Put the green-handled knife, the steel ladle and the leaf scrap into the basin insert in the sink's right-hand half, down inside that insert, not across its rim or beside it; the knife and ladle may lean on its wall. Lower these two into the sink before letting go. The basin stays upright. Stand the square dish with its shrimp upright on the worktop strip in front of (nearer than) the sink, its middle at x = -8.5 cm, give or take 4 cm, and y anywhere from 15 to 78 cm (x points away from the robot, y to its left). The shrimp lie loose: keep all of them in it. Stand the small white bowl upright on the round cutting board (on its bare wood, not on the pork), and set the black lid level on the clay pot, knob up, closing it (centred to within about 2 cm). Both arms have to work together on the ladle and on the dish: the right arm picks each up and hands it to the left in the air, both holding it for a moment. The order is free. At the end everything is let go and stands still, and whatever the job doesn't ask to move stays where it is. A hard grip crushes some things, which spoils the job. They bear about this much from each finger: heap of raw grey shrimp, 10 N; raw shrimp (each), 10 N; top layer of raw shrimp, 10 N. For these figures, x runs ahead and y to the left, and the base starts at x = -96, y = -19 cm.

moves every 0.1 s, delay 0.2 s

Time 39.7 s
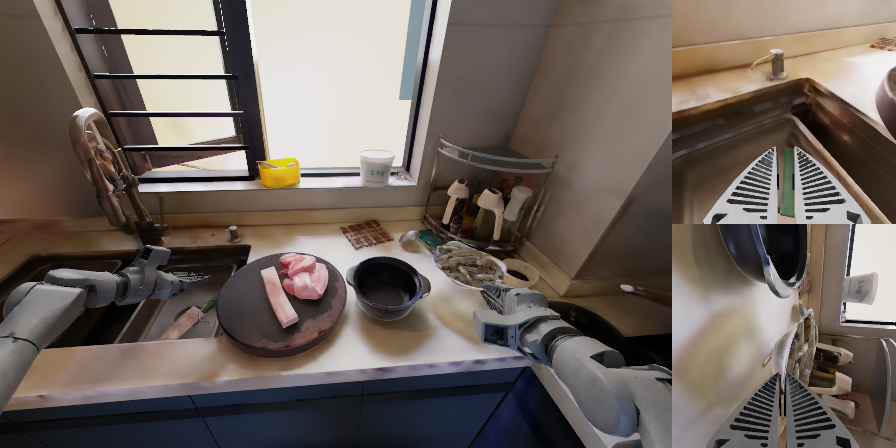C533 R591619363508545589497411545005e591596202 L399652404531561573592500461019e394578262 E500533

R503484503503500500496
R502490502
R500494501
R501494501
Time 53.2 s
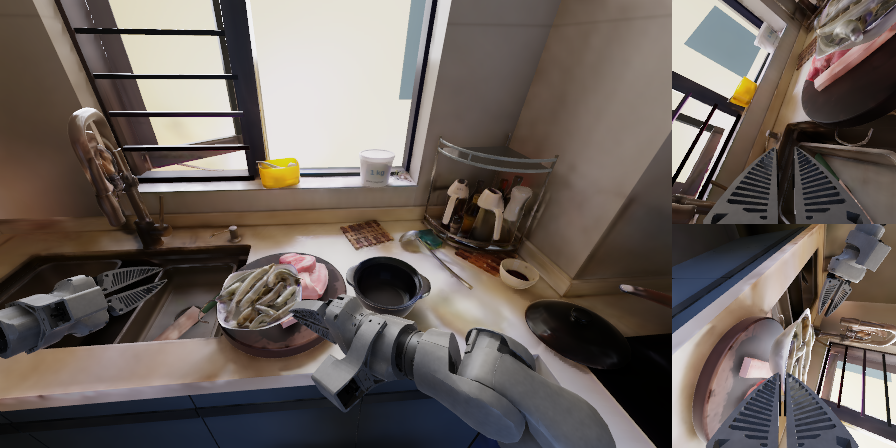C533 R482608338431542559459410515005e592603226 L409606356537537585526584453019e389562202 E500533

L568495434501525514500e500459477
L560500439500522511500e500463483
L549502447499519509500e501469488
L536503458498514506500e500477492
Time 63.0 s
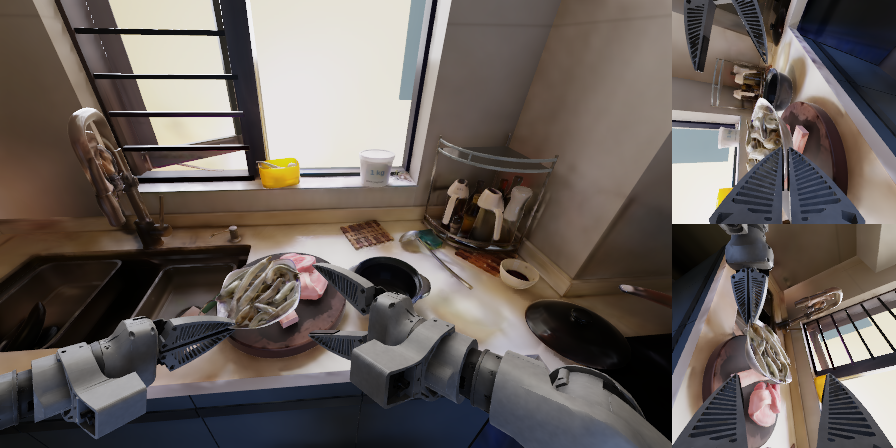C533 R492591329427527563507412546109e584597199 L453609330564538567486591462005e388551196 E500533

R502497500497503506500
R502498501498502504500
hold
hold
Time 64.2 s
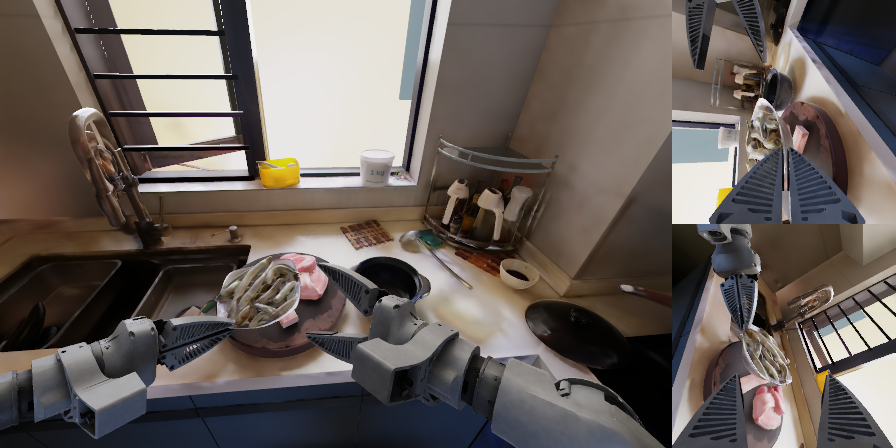C533 R493590328427524564515415550109e581596196 L453609329564538567486591462005e388550195 E500533

L485502495499497501495
L485502495499497501495
L485502495499497501495
L484502495499497501495
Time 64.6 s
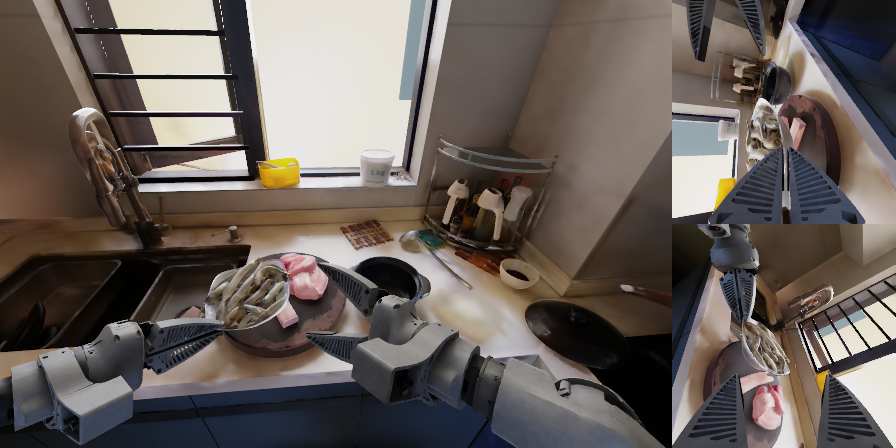C533 R493590328427524564515415550109e581596196 L447609328560539570486591461005e390549192 E500533

L486502496499497501495
L486502496499497501495
L486502496499497501495
L485502495499496501495
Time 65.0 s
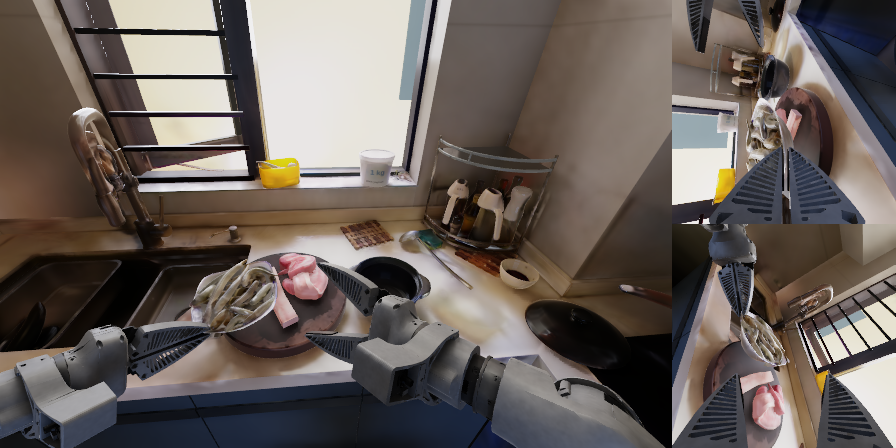C533 R493590328427524564515415550109e581596196 L441610327557540572487591460005e391548189 E500533

L484502495499496501495
L484502495499497501495
L485502496499497501495
L484502496499496501495
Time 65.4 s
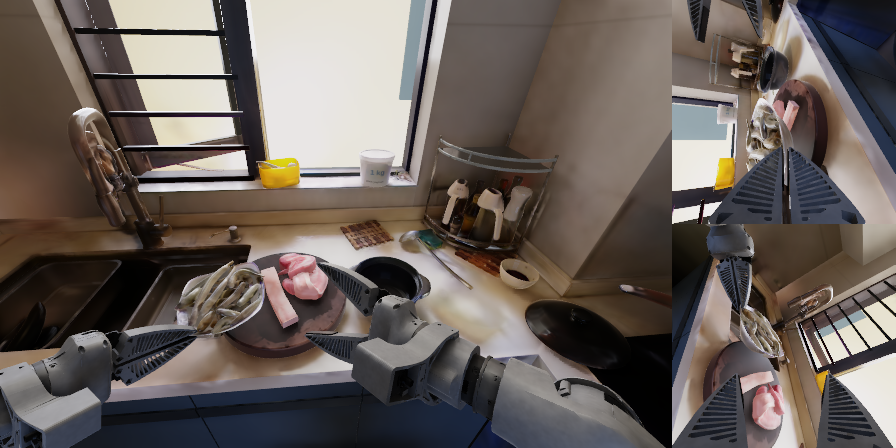C533 R493590328427524564515415550109e581596196 L436610325553541574488590459005e393547186 E500533

L486502496499497501495
L486502496499497501495
L485502496499497501495
L484502496500497501495
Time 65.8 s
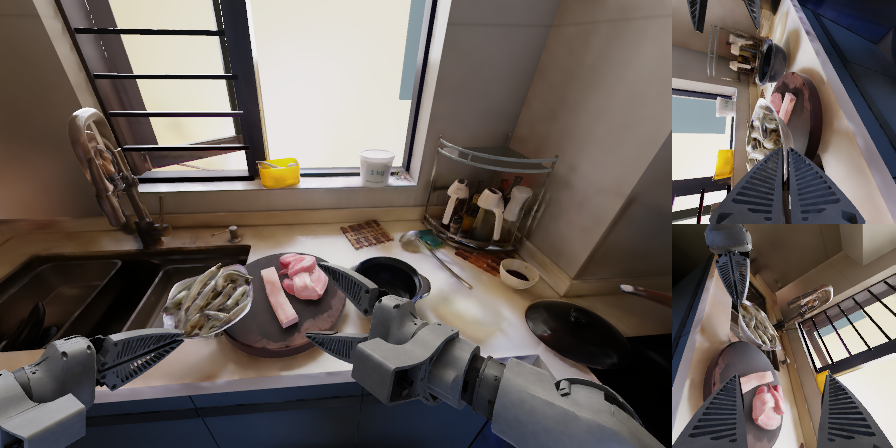C533 R493590328427524564515415550109e581596196 L430611324550542576489590457005e395546184 E500533

L484501496500496501495
L484501496499496501495
L484501496499497501495
L483501496499496501495
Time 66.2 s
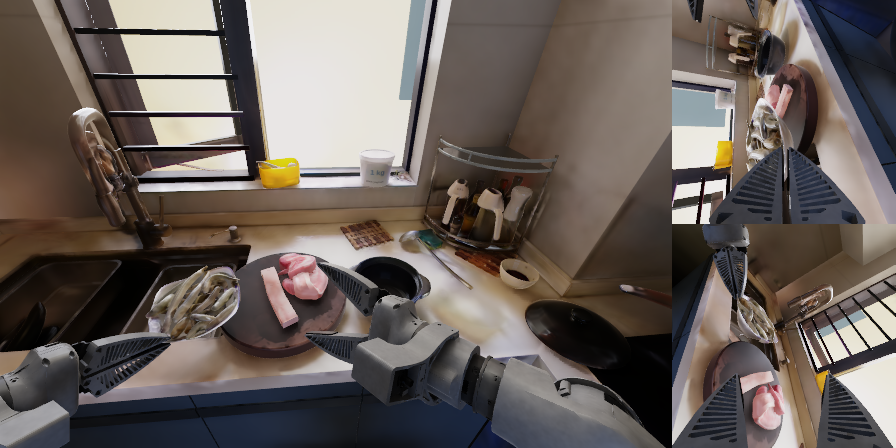C533 R493590328427524564515415550109e581596196 L425611323546543578490590457005e396546182 E500533

L485501496499497500495
L486501497499497500495
L485500497500497501495
L484500496500496501495
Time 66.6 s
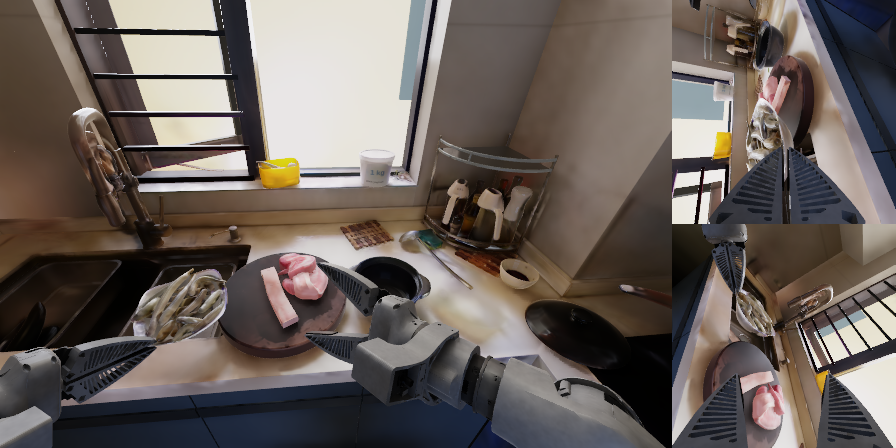C533 R493590328427524564515415550109e581596196 L419612321542544579491589455005e398544180 E500533

L484501496499496501495
L484502496499496501495
L482502497499496500495
L481502497499496501495
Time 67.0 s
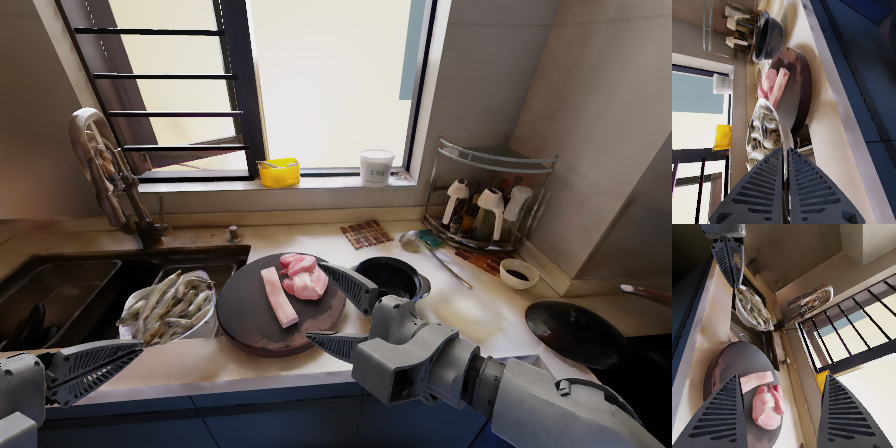C533 R493590328427524564515415550109e581596196 L414612320539545581492589455005e399544178 E500533

L484500497500497501495
L485501497500497500495
L484502496500497500495
L484501496500496501495
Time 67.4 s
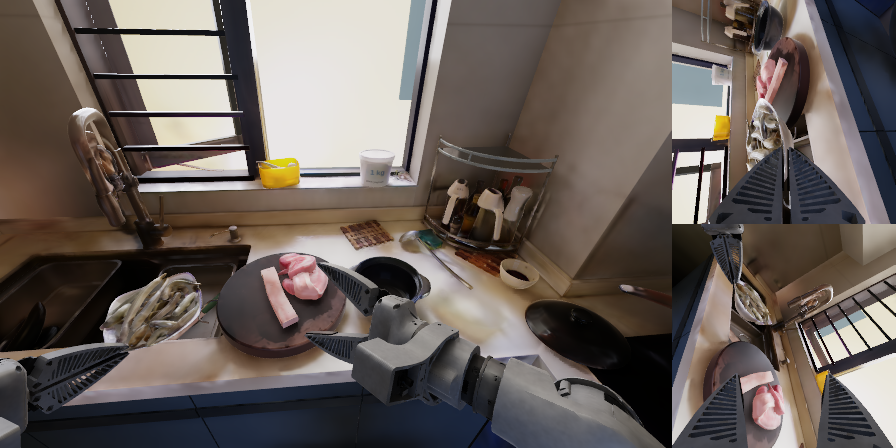C533 R493590328427524564515415550109e581596196 L408613319535545582493589454005e400543177 E500533

L484501497499496501495
L483501497499496501495
L482502497499496501495
L481502497499496501495
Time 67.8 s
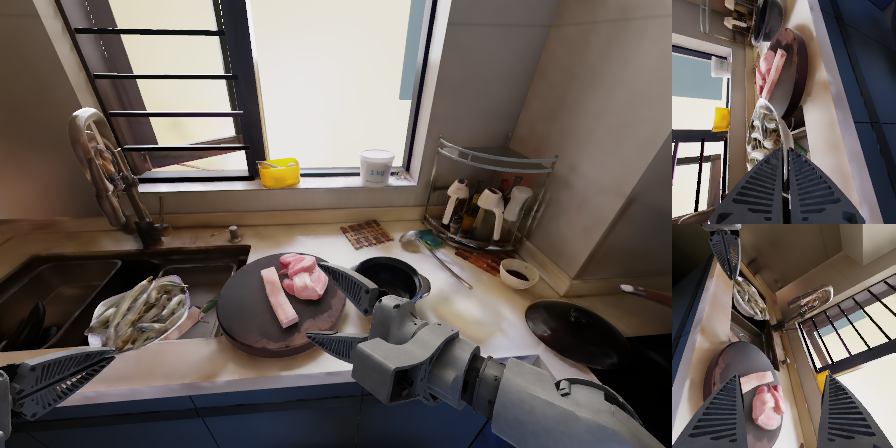C533 R493590328427524564515415550109e581596196 L402613317531546583495588453005e401543176 E500533

L483502497500496501495
L484502497500496500495
L483502497500496500495
L483502498500496500495
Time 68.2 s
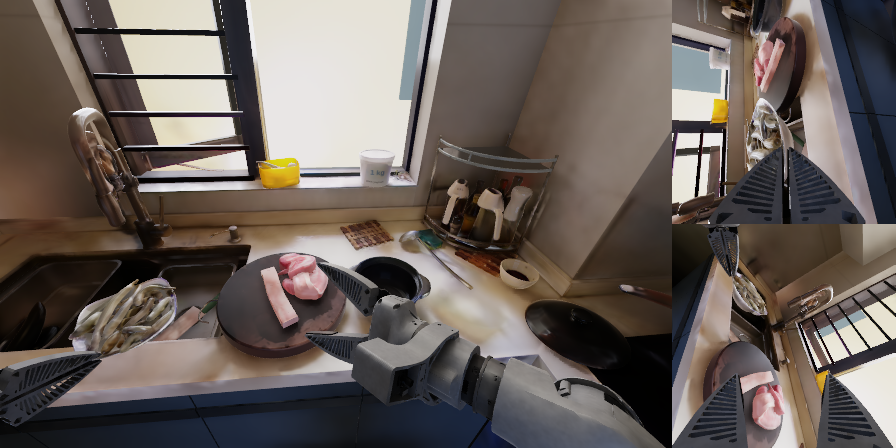C533 R493590328427524564515415550109e581596196 L397614316527547584496588453005e402543175 E500533

L482501498500496501495
L482501498500497501495
L481501498500496501495
L483501498500496501495
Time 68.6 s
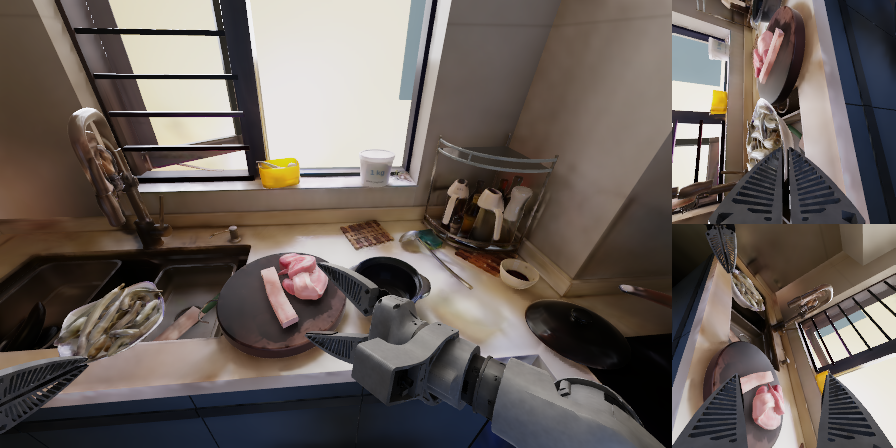C533 R493590328427524564515415550109e581596196 L391615315523547585498588452005e403543175 E500533

L484500498500497501495
L482501499500497500495
L483502499500497500495
L485501499500496500495
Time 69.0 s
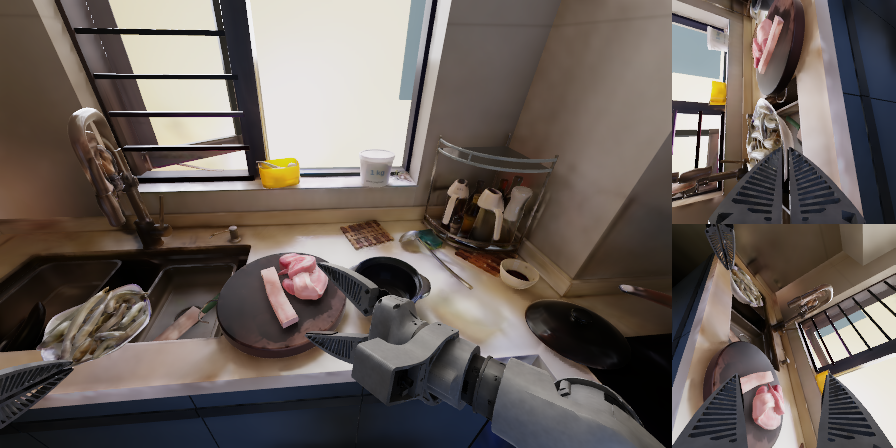C533 R493590328427524564515415550109e581596196 L385616313519547586500588452005e403543174 E500533

L485501498500496500495
L483501498500496500495
L482501498500496500495
L482500499501496501495
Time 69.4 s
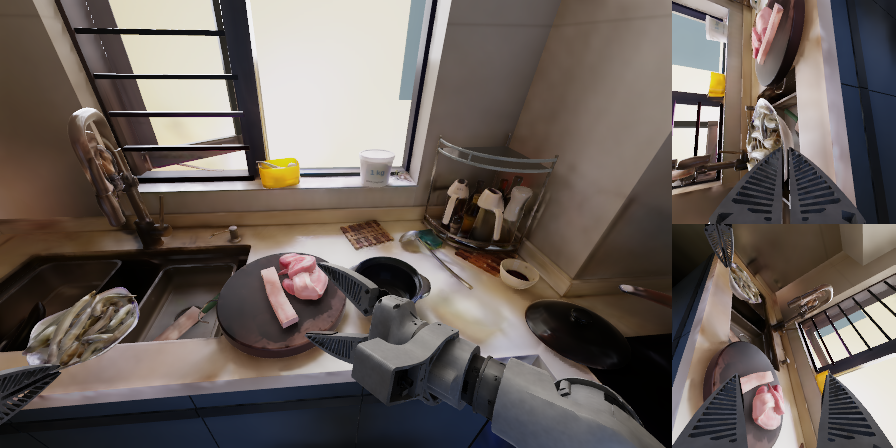C533 R493590328427524564515415550109e581596196 L380618312516548586502587451005e403544175 E500533

L483500499501496501495
L482501498500496500495
L482502498500496500495
L482502499500496500495
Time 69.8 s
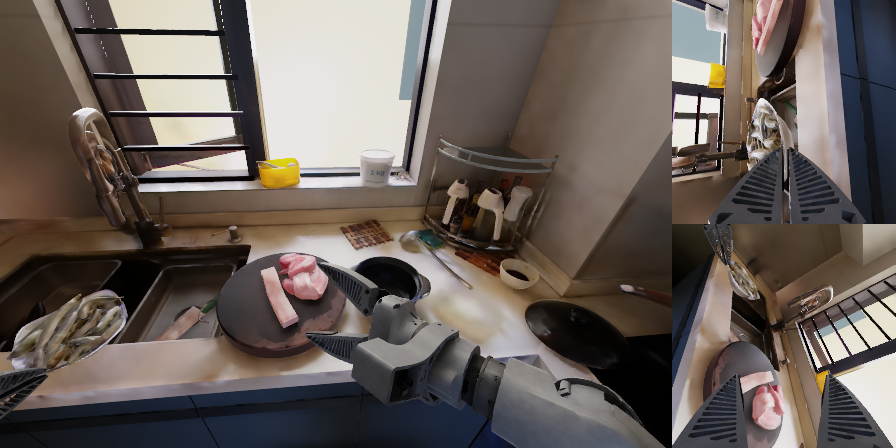C533 R493590328427524564515415550109e581596196 L374619311512547587504588452005e403545175 E500533

L482501499500496501495
L481502499500496501495
L481502498500496500495
L481502498500496500495
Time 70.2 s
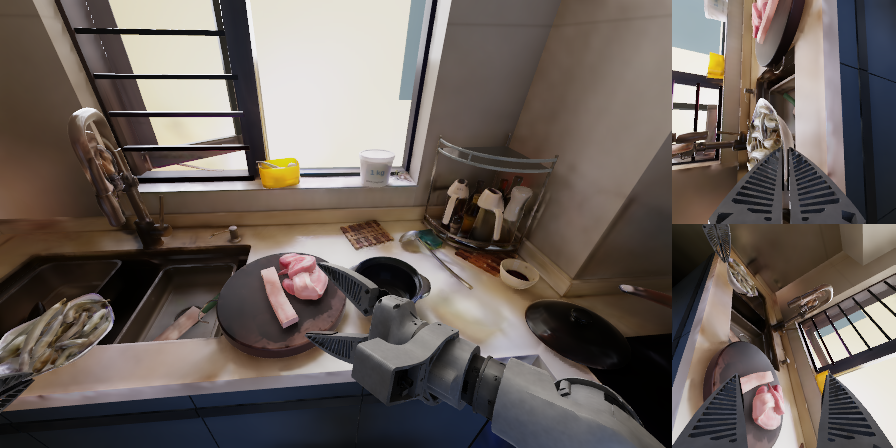C533 R493590328427524564515415550109e581596196 L369620310508548588506588452005e403545175 E500533

L484501499501497500495
L484501499501497501495
L485502498500497501495
L485503498500497500495
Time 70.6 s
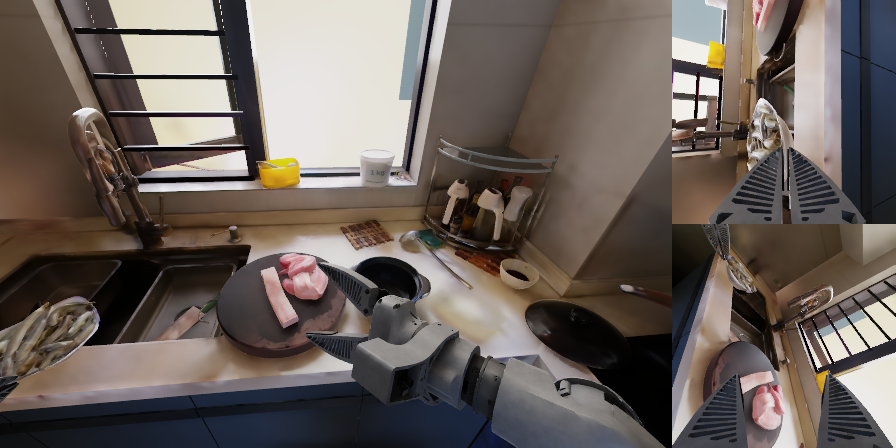C533 R493590328427524564515415550109e581596196 L362621309504547588507588453005e403546176 E500533

L483503498500496500495
L483502499500496500495
L483502499500496500495
L482502498500496500495
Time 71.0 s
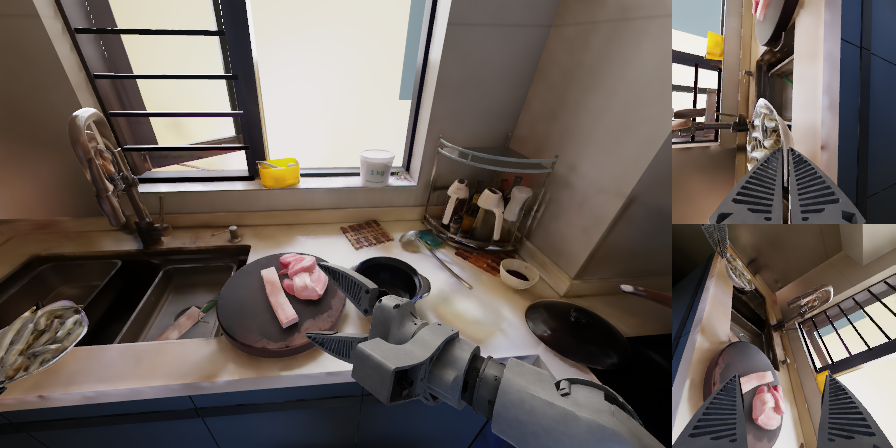C533 R493590328427524564515415550109e581596196 L357623308501548588509588453005e402547176 E500533

L484502499500497500495
L485503499501497500495
L486505500
L489509500500498500495
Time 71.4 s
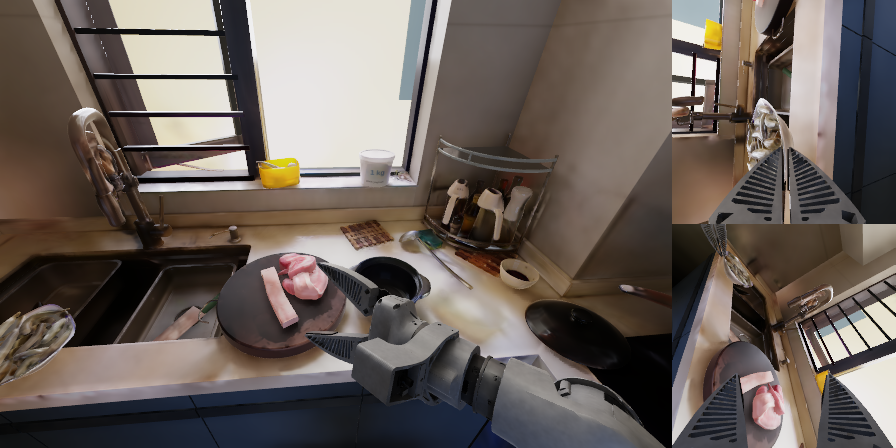C533 R493590328427524564515415550109e581596196 L351624307497547588511588453005e401548177 E500533

L492511501
L493511501
L493510501
L497507502
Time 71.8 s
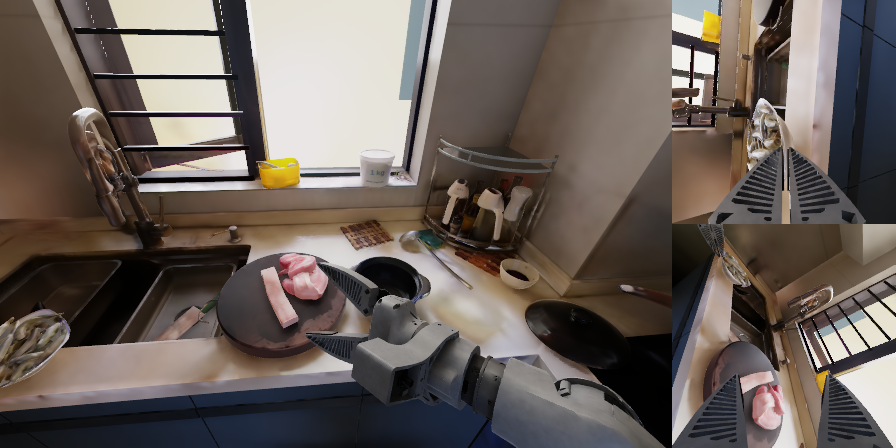C533 R493590328427524564515415550109e581596196 L348629307495548588512588453005e400550179 E500533

L497504502501500500495
L497503502
L497503501501500499495
L498503501
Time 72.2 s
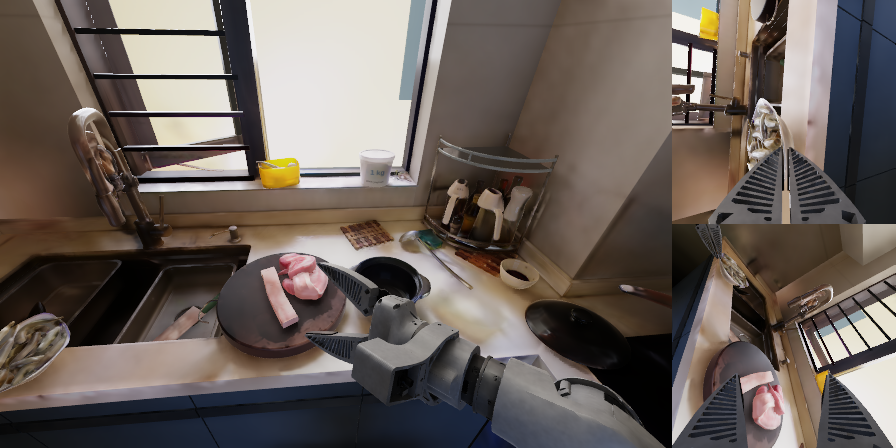C533 R493590328427524564515415550109e581596196 L347632307496547588513588454005e399552181 E500533

L498503501502500500495
L498503501
L497503501501500499495
L497503501501500499495
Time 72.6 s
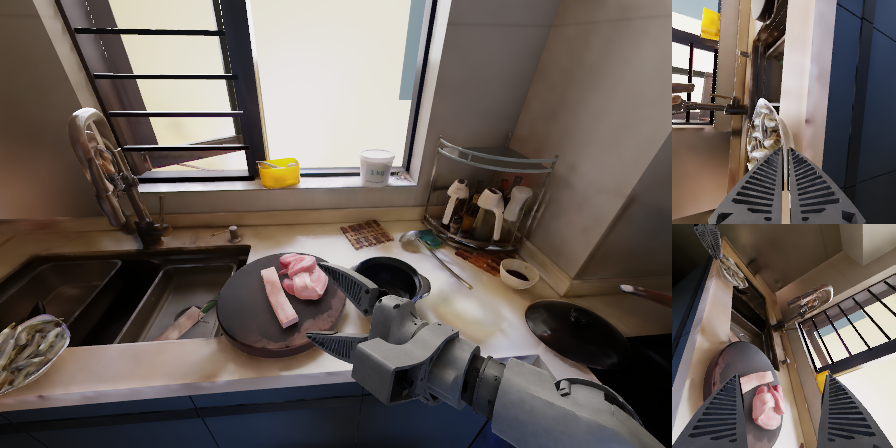C533 R493590328427524564515415550109e581596196 L346633307496545589513589456005e399553182 E500533

L498504501
L499504500
L499503499
L499503499500500500514
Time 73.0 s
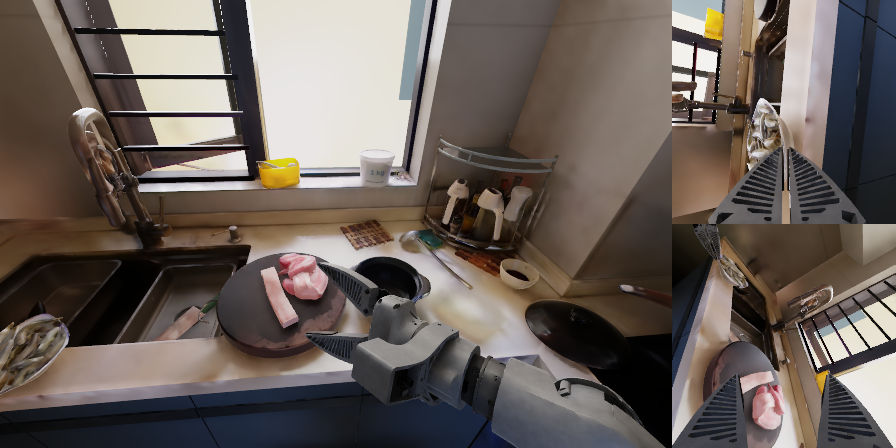C533 R493590328427524564515415550109e581596196 L345634308496544590514589457005e398555183 E500533

L500503499500500500512
L500503499499500500510
L500504498
L500503498
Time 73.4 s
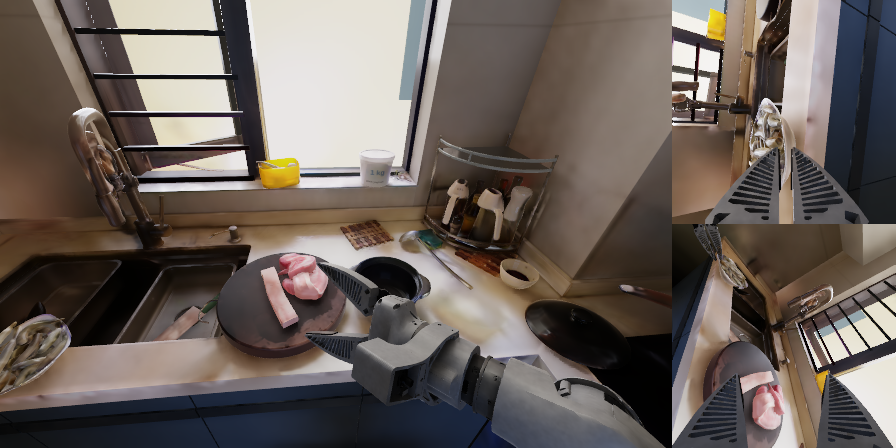C533 R493590328427524564515415550109e581596196 L345634308496543590514590458014e398555183 E500533

hold
L499499494
L500496489
L500493486
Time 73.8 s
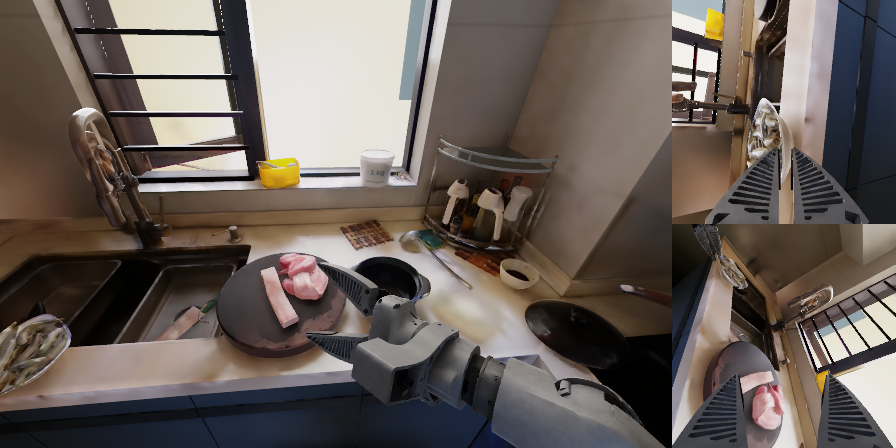C533 R493590328427524564515415550109e581596196 L345634307496544590514589457015e398554183 E500533

L501492488
L501491489
L501490489
L501489490501500500520
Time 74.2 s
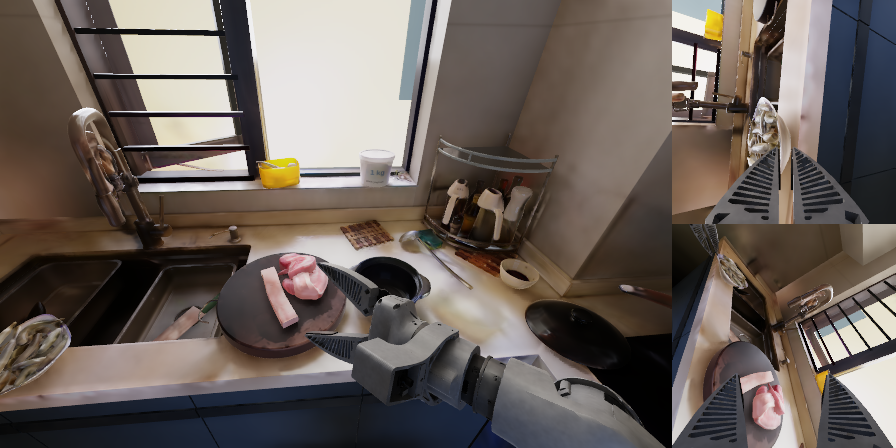C533 R493590328427524564515415550109e581596196 L345632302496544590514589456015e400552181 E500533

L501487491501500500520
L501486493500500500512
L501486494
L501486495
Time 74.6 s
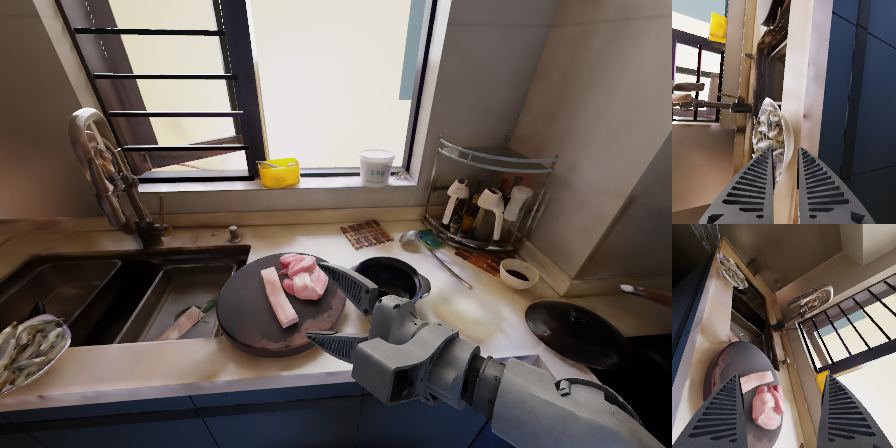C533 R493590328427524564515415550109e581596196 L346628299496544590514589457033e401549178 E500533

L500485496
L500485497
L499487497
L498488499500498500500
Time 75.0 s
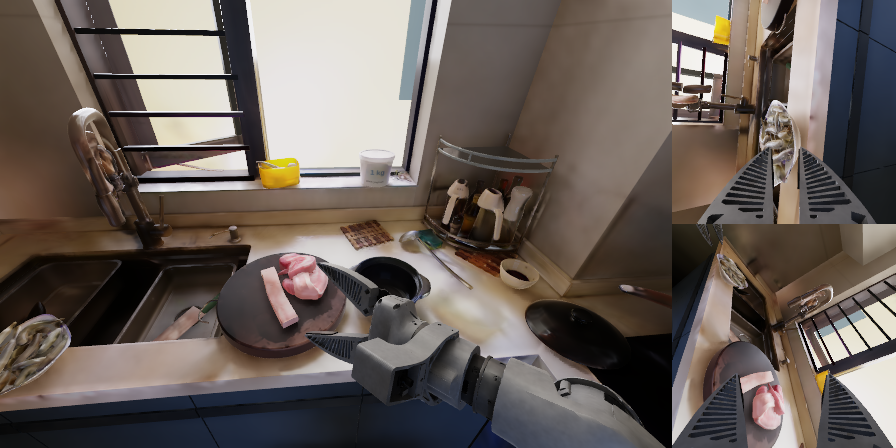C533 R493590328427524564515415550109e581596196 L346622297497544590514589457033e402546176 E500533

L497487502500497501500
L497486505499496502500
L496487507499496501500
L497487508499496501500
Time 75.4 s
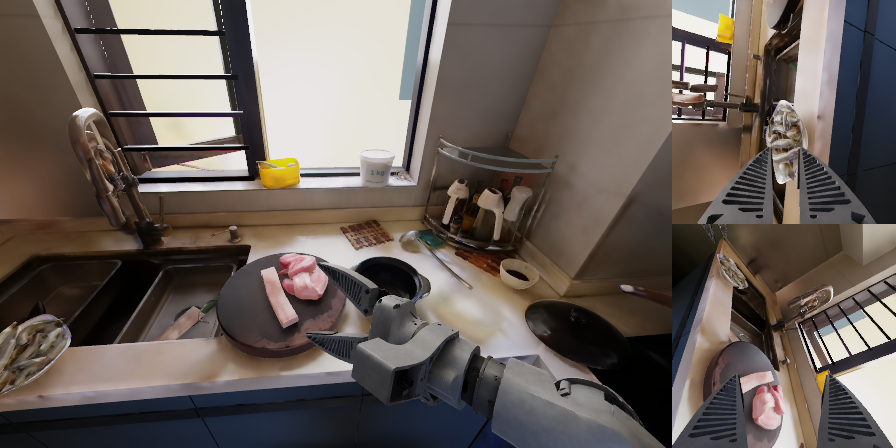C533 R493590328427524564515415550109e581596196 L346617298493545589514589457033e404543174 E500533

L497489507499496502500
L498493503
L498497500
L498498500
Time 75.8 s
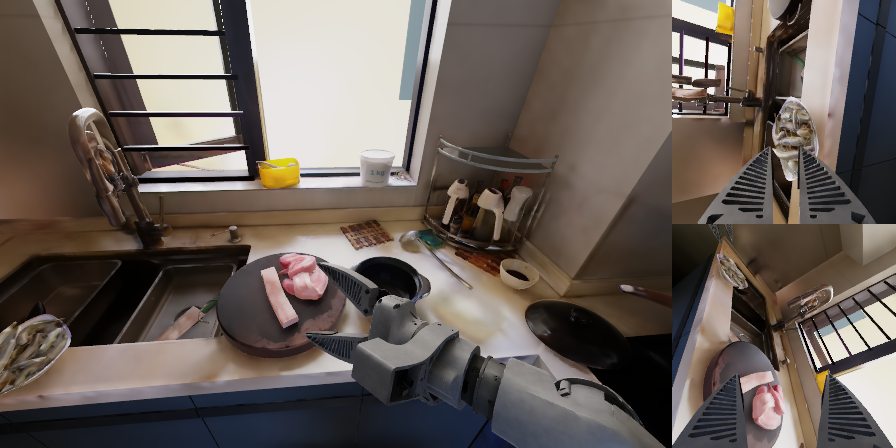C533 R493590328427524564515415550109e581596196 L345614301489546588515589456033e406541172 E500533

L498498500
L498498500
hold
hold
hold
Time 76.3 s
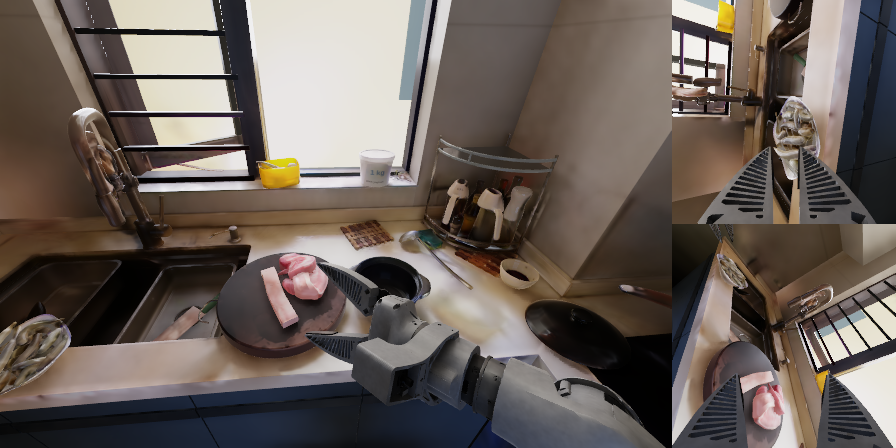C533 R493590328427524564515415550109e580596196 L345613301488546588515589456033e406541171 E500533

hold
R506497507500502501500e498501501
R521491528500509505500e494506507
R546484557500518511500e489512515
R574478580500526516500e484517525
R603475594500533520500e479521534
R630477595499538524500e475522541
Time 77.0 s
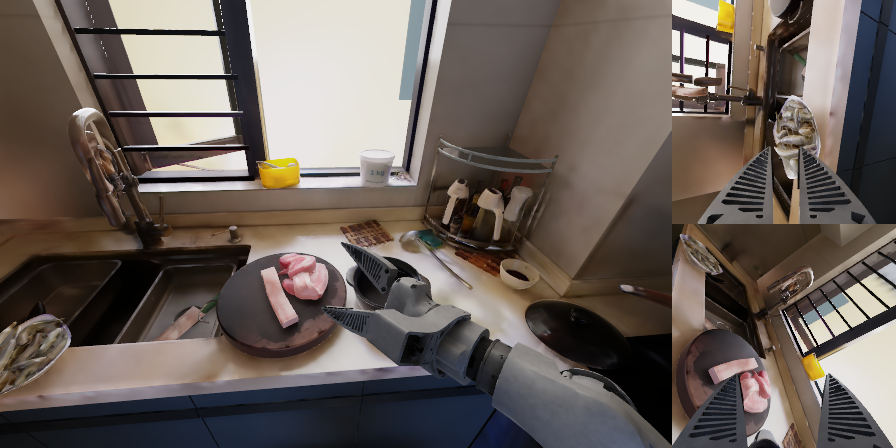C533 R509585348440516578537419545109e576600202 L345613301488546588515589456033e406541171 E500533

R651487585498541528500e473520546
R596494547499526518500e482512530
R598506534498526518500e482509531
R632524533495535527500e476510543
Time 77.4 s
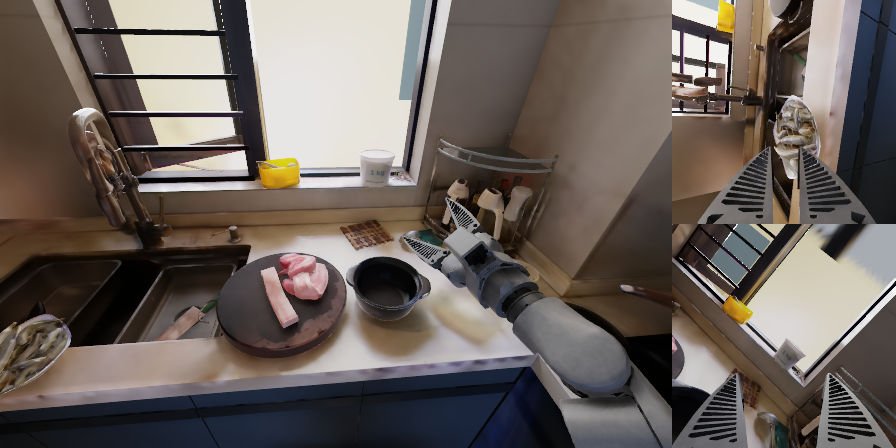C533 R558580379480505598576437518109e567607217 L345613301488546588515589456033e406541171 E500533

R649547524492540532500e472509553
R623563507491536532500e472504552
R592574495489530530500e474500548
R560576489489524528500e477497544
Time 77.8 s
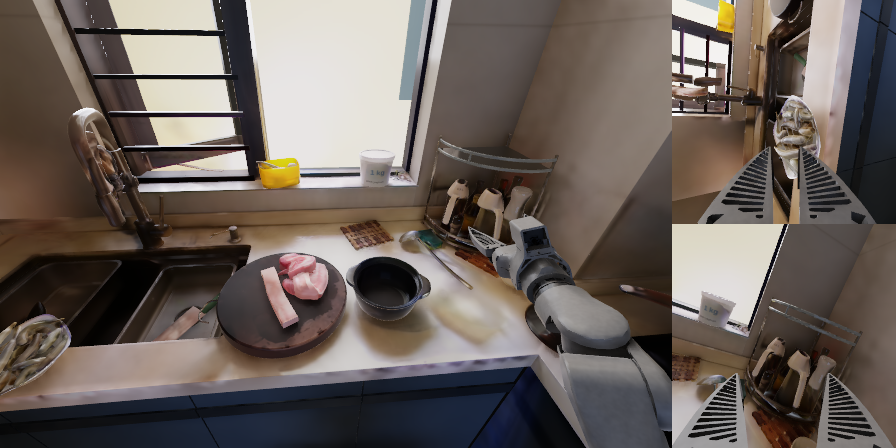C533 R610597387526517595594472479109e559609232 L345613301488546588515589456033e406541171 E500533

R534567488490518524500e481496536
R515552490492512518500e486495527
R505531493495507511500e492497517
R501513497498503504500e496498507
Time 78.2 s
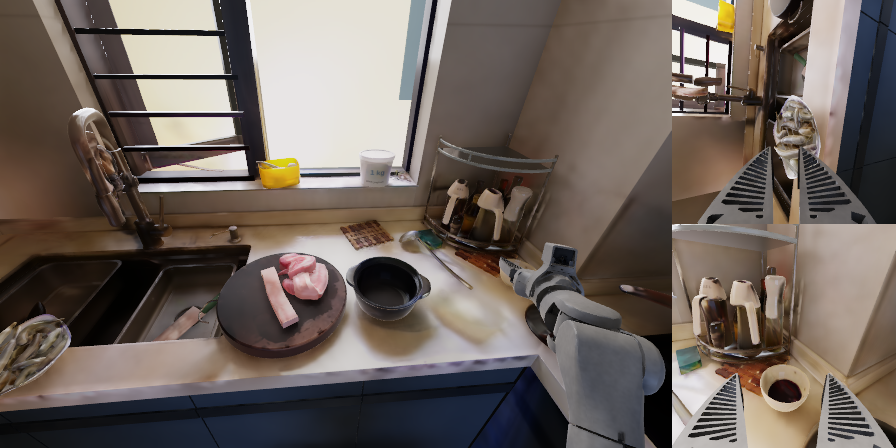C533 R627624383541541581590498456109e551609246 L345613301488546588515589456033e406541172 E500533

R501503499
hold
R502499500
R502498500
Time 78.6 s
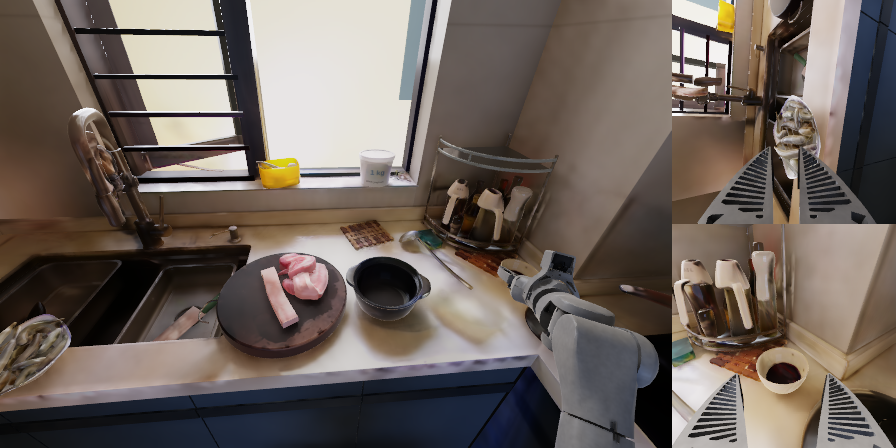C533 R627627382541545580589501454109e550608248 L345613301488546588515589456033e406541172 E500533

R502498500
hold
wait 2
R502503504500500500512
R504507508500500500512
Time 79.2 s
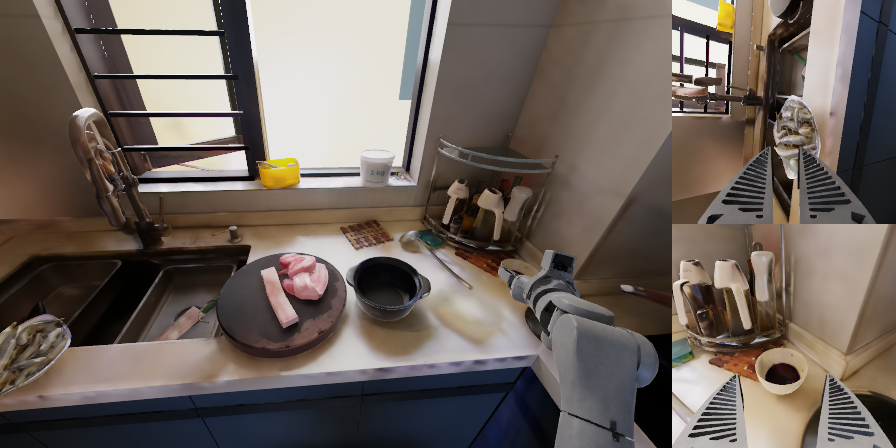C533 R627627382541544580589501454109e550608249 L345613301488546588515589456033e406541172 E500533

R506510510500500500507
R506510511
R505509511
R505509511e510501506
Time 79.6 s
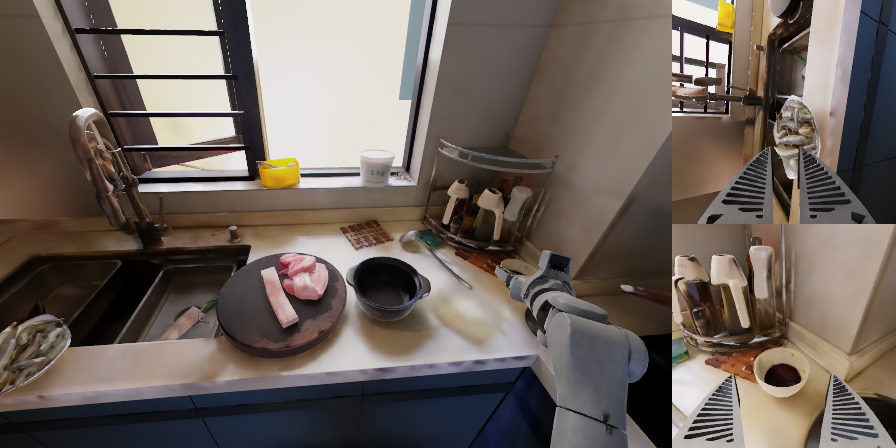C533 R629631386541544580589500454119e551608251 L345613301488546588515589456033e406541172 E500533

R505509511e511501505
R504507507
R503507508
R504508510
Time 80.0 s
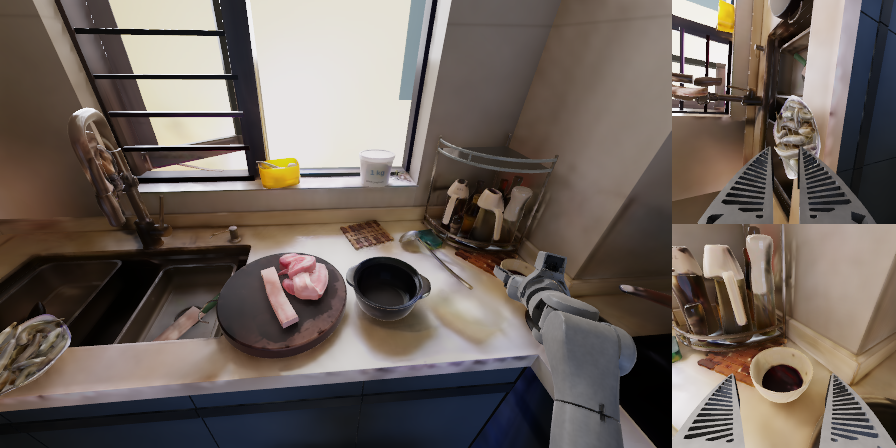C533 R631634389542544579589500454119e553608253 L345613301488546588515589456033e406541172 E500533

R505509511
R504507510
R503506508
R502506507
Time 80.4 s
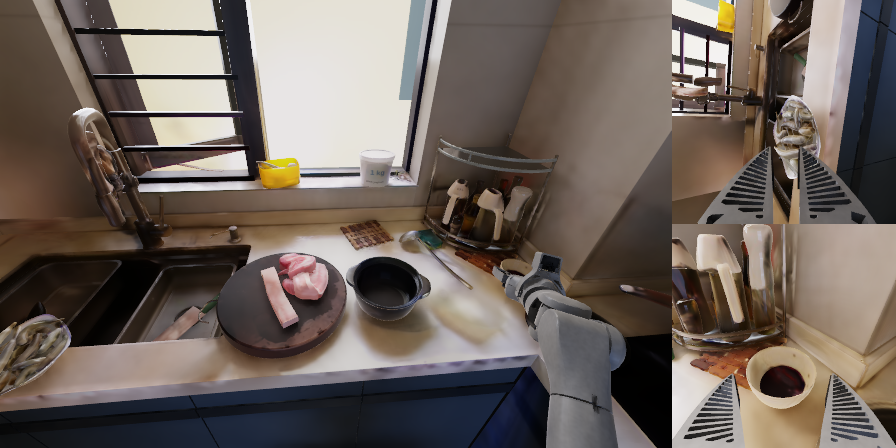C533 R633637393542544579589500453119e555608255 L345613301488546588515589456033e406541172 E500533

R502506507
R502505507
R501503504
R499501502
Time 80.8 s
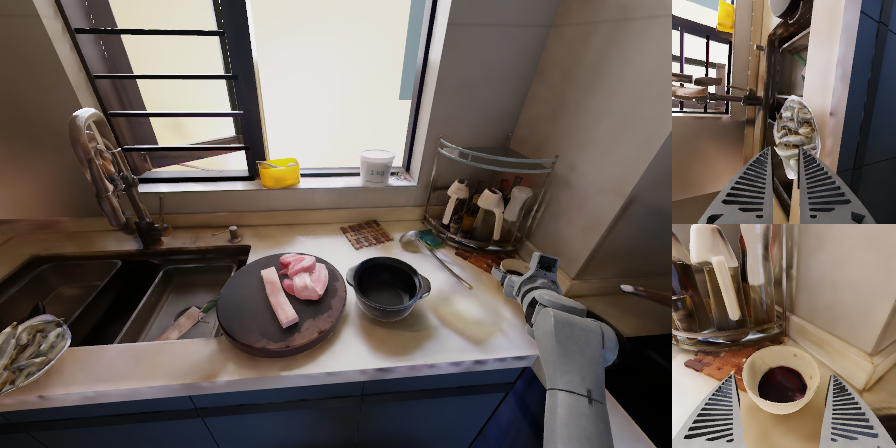C533 R634639395542544579588500453119e555608257 L345613301488546588515589456033e406541172 E500533

R499501501500499501495
R499501501500499501495
R499501500500500501490
R498502500500500501490
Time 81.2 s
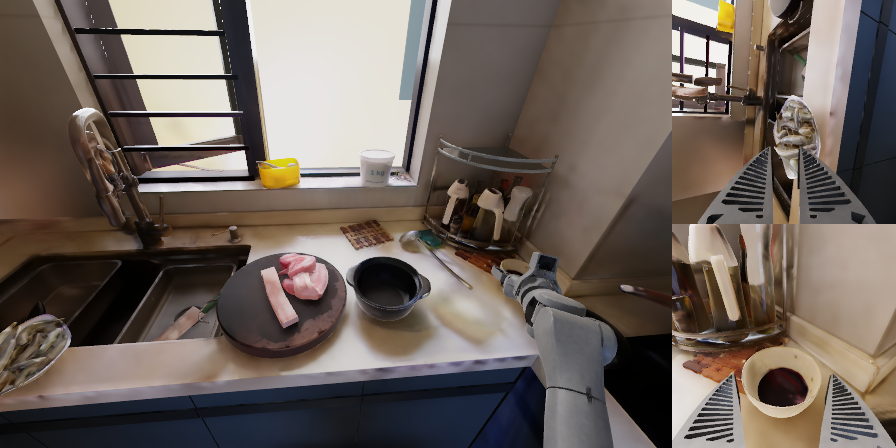C533 R634639396541544580589500454114e556608257 L345613301488546588515589456033e406541172 E500533

R499501500500500501490
R500501500500500500490
R500500500500500500490
R500500500500500500495
